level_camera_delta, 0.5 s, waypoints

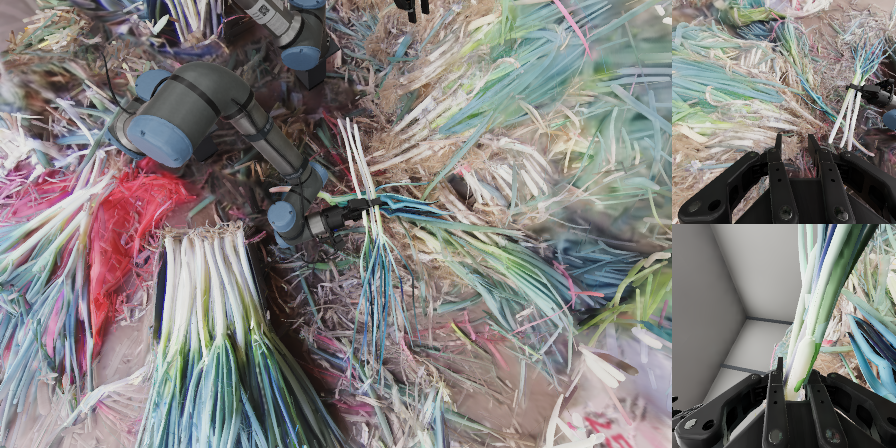R 166 1047 313, 94 -16 31, 19 98 -8, 22. L 227 724 692, 33 86 -39, -78 1 -63, 36. Camera 1342, 4 97 23, 100 -4 0

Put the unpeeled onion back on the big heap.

R493447503484503495499 L500500500500500500499
